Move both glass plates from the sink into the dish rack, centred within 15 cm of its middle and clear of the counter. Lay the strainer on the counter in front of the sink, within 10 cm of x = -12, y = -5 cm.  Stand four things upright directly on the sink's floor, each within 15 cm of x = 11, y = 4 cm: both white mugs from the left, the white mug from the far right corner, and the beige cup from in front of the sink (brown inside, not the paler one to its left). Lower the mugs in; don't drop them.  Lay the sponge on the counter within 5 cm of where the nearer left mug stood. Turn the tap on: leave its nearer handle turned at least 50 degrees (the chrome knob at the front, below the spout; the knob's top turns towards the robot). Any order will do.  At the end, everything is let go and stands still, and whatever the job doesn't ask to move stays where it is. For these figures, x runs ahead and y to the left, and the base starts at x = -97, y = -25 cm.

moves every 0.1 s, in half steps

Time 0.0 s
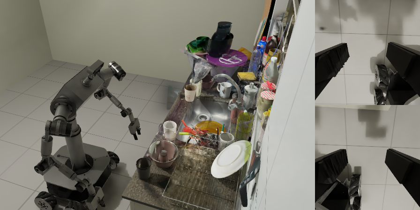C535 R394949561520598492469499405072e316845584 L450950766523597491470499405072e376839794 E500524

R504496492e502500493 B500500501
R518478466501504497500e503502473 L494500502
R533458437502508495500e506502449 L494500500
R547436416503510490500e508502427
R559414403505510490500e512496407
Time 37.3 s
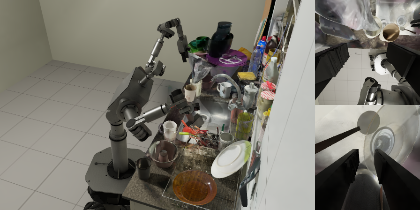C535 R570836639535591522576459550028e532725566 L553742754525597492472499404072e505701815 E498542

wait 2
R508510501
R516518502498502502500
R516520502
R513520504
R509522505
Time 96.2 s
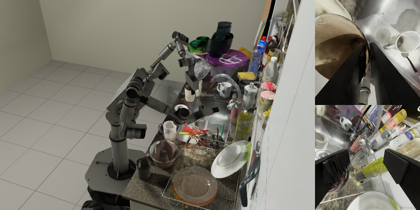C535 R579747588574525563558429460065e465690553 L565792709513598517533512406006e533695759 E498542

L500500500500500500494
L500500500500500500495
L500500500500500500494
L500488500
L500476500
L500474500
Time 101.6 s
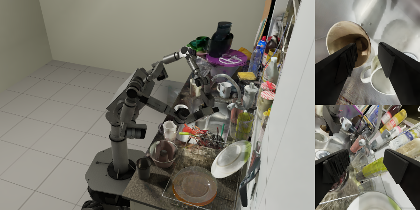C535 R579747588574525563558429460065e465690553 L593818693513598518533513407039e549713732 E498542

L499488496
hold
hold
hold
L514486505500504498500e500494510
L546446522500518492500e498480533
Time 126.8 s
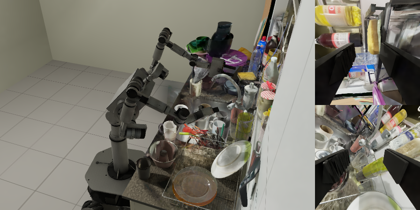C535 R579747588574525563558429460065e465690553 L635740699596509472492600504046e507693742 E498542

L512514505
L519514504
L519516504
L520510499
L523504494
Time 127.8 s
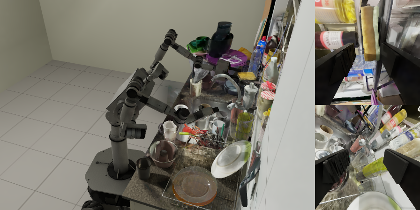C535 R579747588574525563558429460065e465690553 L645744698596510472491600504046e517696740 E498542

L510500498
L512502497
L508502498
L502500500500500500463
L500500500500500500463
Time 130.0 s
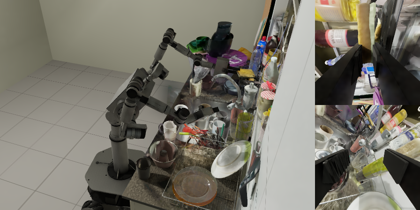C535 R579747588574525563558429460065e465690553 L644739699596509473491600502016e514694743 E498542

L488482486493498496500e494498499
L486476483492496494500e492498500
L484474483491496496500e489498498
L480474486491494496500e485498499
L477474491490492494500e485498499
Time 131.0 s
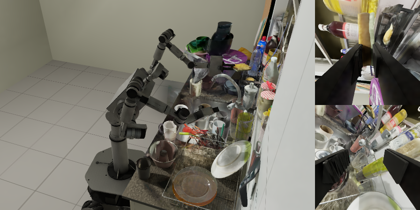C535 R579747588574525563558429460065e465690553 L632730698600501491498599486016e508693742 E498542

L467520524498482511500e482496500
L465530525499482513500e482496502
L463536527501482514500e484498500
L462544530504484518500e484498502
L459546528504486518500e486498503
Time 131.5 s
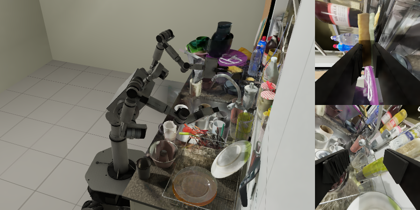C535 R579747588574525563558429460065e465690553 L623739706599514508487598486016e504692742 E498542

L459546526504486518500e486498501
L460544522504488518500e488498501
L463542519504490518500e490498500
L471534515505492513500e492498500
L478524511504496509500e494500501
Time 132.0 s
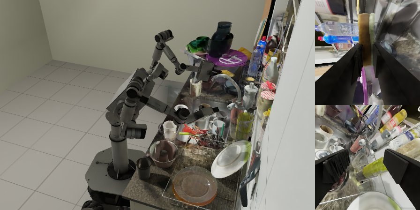C535 R579747588574525563558429460065e465690553 L614750712594528519474596489016e501692742 E498542

L487514505501498506500e497498503
L495504503e498500500
hold
hold
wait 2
L502514501500498502500e512500499
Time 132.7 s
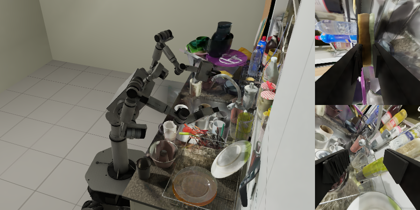C535 R579747588574525563558429460065e465690553 L612751712594529520473596489016e503692742 E498542

L510548508500492508500e545504491
L518588516497486515500e583512486
L521622528496482517500e611522484
L518636539498478519500e625536480
L511638547500476518500e625548482
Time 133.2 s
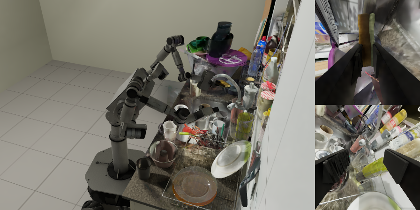C535 R579747588574525563558429460065e465690553 L616775719586540532464592483016e523697738 E498542

L506628550499476515500e614554487
L502600541501480512500e586550492
L498560527502488508500e552532496
L498526511e520514497
L500506500
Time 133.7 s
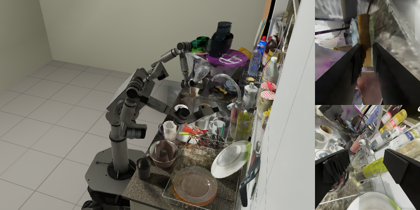C535 R579747588574525563558429460065e465690553 L617796727577546544460589477016e542707736 E498542

hold
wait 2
L500512500
L500524500
L500528498
L500518498
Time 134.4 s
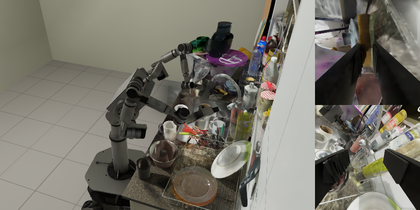C535 R579747588574524563558429460065e465690553 L618798727578545544462589477016e543709734 E498542

L498520500
L498528500
L500526500
R502504500 L500522500500502502526
R502504500 L498518500500500502525
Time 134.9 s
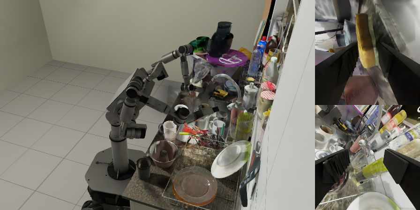C535 R579746588574524563558428461065e465690553 L617804726578546543460589477035e545711731 E498542

L491510496500500502506
L485504489
L483502490
L488502493
L488500495
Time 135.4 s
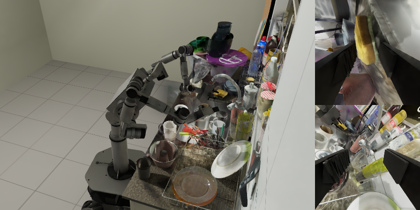C535 R579747588574524563558428460065e465690553 L614805725577547544459588477042e544711730 E498542

L488500495e487498487
L490498492e487498487
L490496494
L490498494
L492500494
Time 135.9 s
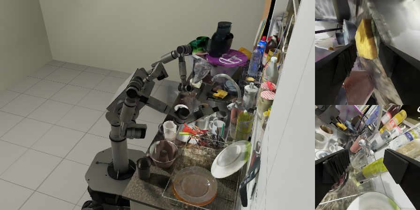C535 R579747588574524563558428460065e465690553 L611804724577547544459588477042e541710729 E498542

L492490494
L493478496
L493474496
L495488497
hold
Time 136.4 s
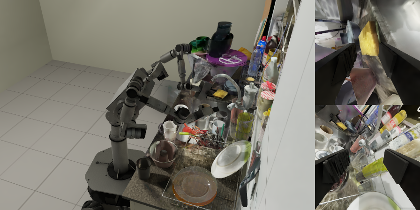C535 R579747588574524563558429460065e465690553 L610799723577547543460588476042e539707730 E498542

hold
hold
L500492498e499496506
L496470493501508504500e494478536
L490442486498520509500e487458575
L485414481496528509500e476446606
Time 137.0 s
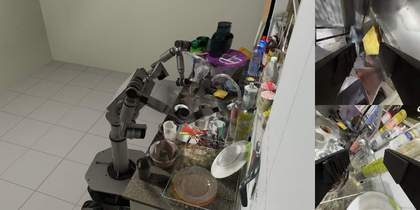C535 R579747588574524563558429460065e465690553 L608790720579550535453587482042e537702740 E498542

L480394476497534505500e468450623
L474386476496536501500e464460630
L468390479495536497500e464472624
L471408484494530493500e469486600
L482444492497516495500e479494559
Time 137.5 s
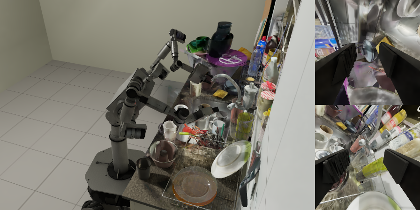C535 R579747588574524563558429460065e465690553 L601765715586550509450587496042e529693769 E498542

L493478498e493498520
hold
hold
hold
hold
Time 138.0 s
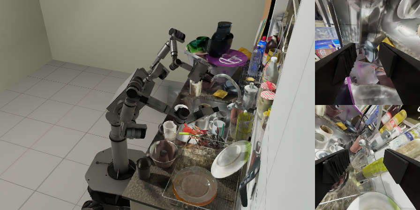C535 R579747588574524563558429460065e465690553 L600763714587549508451587496042e528693771 E498542

hold
hold
hold
hold
hold
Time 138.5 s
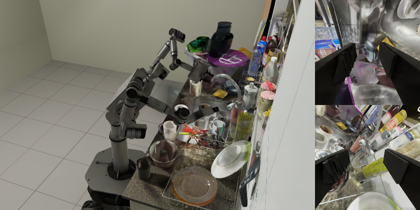C535 R579747588574524563558429460065e465690553 L600763714587549508451587496042e528693771 E498542

hold
hold
hold
hold
hold
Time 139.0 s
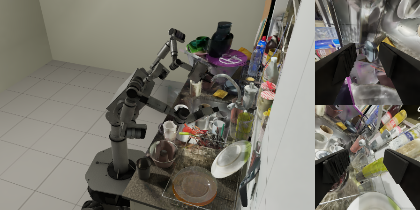C535 R579747588574524563558429460065e465690553 L600763714587549508451587496042e528693771 E498542

done
